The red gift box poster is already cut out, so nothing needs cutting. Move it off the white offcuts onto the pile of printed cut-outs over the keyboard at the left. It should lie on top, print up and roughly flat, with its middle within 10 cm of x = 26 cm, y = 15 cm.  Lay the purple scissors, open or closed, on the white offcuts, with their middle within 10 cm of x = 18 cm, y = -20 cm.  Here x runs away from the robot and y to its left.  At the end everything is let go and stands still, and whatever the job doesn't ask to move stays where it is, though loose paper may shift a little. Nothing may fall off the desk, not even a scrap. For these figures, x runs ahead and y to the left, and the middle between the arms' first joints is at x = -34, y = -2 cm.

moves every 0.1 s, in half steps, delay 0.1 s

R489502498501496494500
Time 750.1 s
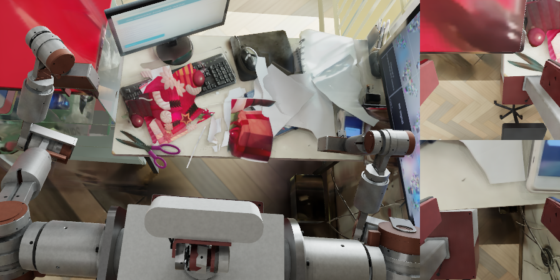C571 R611786343502597526600501491084e622772270 L399753378500600502600500493084e370739333

R480502497501494487500 L498502497
R460506492502488474500 L498502497
R441508490502480464500 L498502497
R428510487501472460500 L498502497
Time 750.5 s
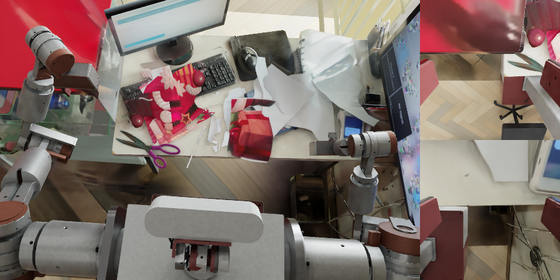C571 R605787341514595527599486499084e621772270 L399752378500600502600500493084e370738333

R424510485503470459500
R421510485503464459500
R421510485502460462500
R425510487506458467500
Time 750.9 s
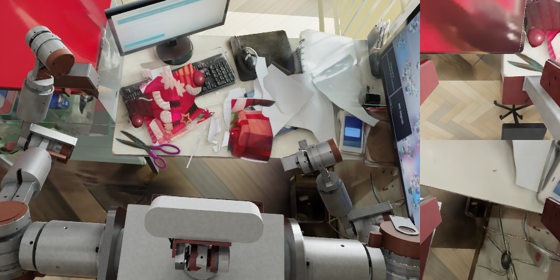C571 R587790337537586536584453526084e615773275 L399752378500600502600500493084e370738333

R425512487506454471500
R430514488509452474500
R434516486508452477500
R438514488513450481500
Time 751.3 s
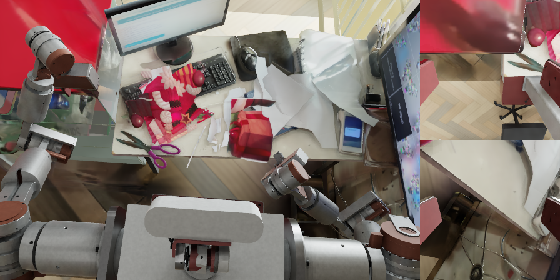C571 R574793334538577552562438547084e614774273 L399752378500600502600500493084e370738333

R440514488516450484500
R448514488517450486500e480540291
R449514487519450489500e487530262
R453520479519454492500
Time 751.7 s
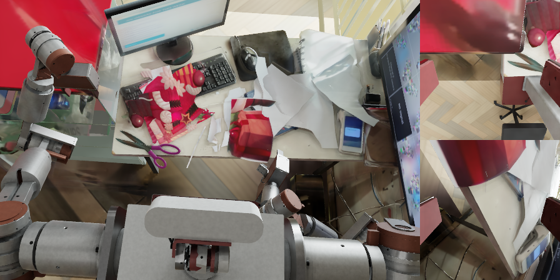C571 R560796332520565573532425558084e616778253 L399752378500600502600500493084e370738333

R454520483520452491500
R457520484522452489500e586474466
R459516487526452489500
R465514488526458492500
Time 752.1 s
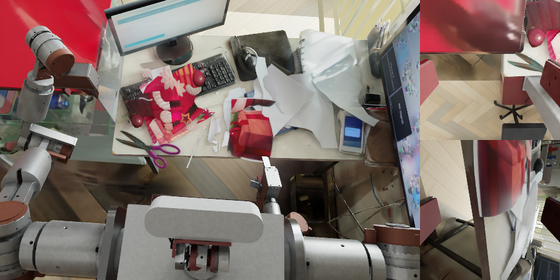C571 R550799328495551586506415552084e628774234 L399752378500600502600500493084e370738333

R466512490524462493500e553474470
R477506494517472496500e523482457
R485504496510484498500
R496502501506494498500
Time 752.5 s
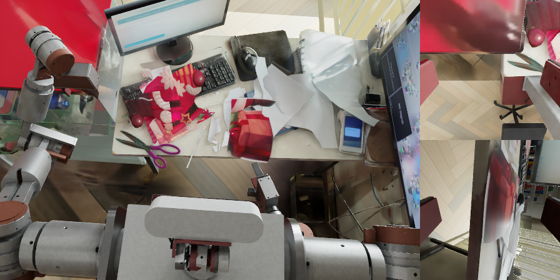C571 R544802326475539589491408538084e639769229 L399752378500600502600500493084e370738333

hold
R501496504
R501496504
R501498504
Re494500492
R507504507500500500460
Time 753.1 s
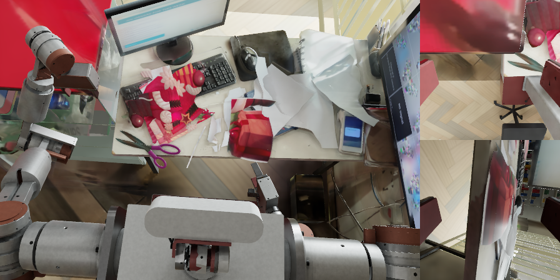C571 R543802326474538589490407536084e640769228 L399752378500600502600500493084e370738333

R512508511500500500460e501496487
R525516522500500500479
R540526528499500498495
R537524535e508494490
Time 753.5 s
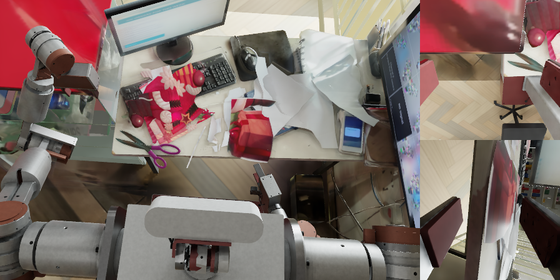C571 R547805329474538589489407536047e641768227 L399752378500600502600500493084e370738333

R528520536e497498485
R514512534
R501508529
R498502521
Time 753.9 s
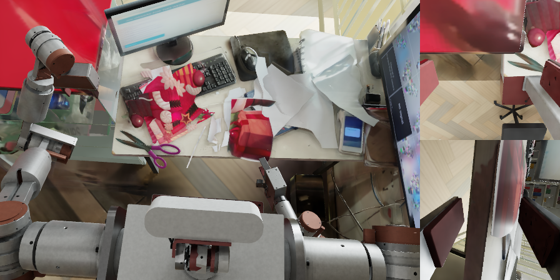C571 R552809336474538589489408537045e642767227 L399752378500600502600500493084e370738333

R498500514
R499500508e489504491
Re491502487
hold
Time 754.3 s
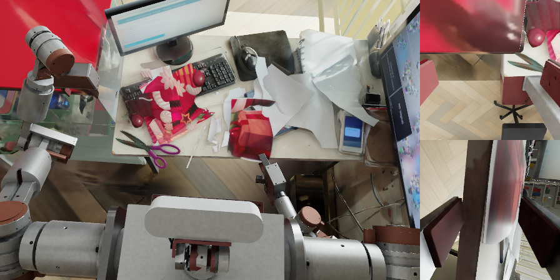C571 R552809339475538589489407536045e641768228 L399752378500600502600500493084e370738333

hold
hold
R500500500500500500460
R500500500500500500460
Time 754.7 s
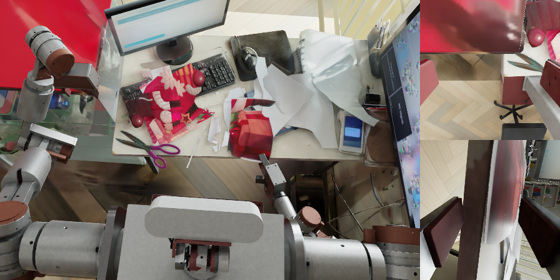C571 R552809339474538589489407536026e640768228 L399752378500600502600500493084e370738333

R500500500500500500474
R500500500500500500490
R500500500500500500491
R500500500500500500491
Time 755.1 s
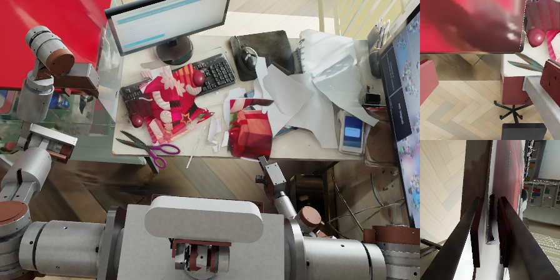C571 R552808339474537589489407536010e640768228 L399752378500600502600500493084e370738333

R500492500
R500484500503500500491
R498466501508500504491
R497454502511500505491
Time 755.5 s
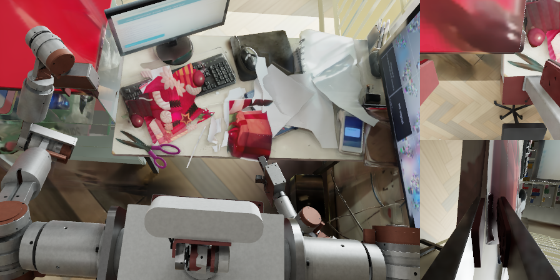C571 R551806339474536589490407535009e640768228 L399752378500600502600500493084e370738333

R486440512512498504492
R477426519513496505492
R471430525513496505492e484510509
R468438527512494504492e479512512
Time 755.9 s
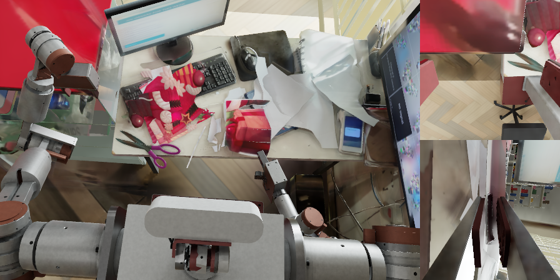C571 R548794342471527592491404526009e640768228 L399752378500600502600500493084e370738333

R475458520508496504492
R483472514505498504492
R490486507
R497494502
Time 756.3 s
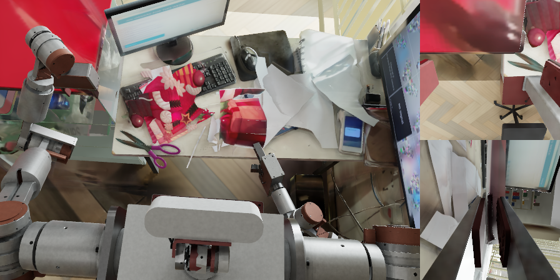C571 R543785346468521592493402520009e637770230 L399752378500600502600500493084e370738333

hold
hold
hold
hold
R484500509
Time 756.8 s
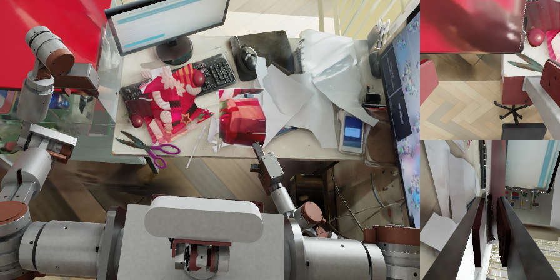C571 R543785346468521592493402520009e636771231 L399752378500600502600500493084e370738333

R470500516498498501492
R437498535498494501492
R410498549499494498492
R389494558498494501492e409532576
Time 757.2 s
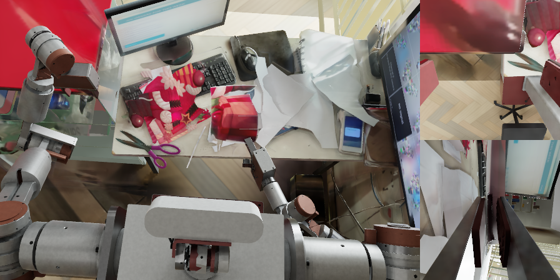C571 R534785351466522592492402520009e629774239 L399752378500600502600500493084e370738333

R381494564498492501492
R378492564498492501492
R378492564498494501492
R383494560498494501492
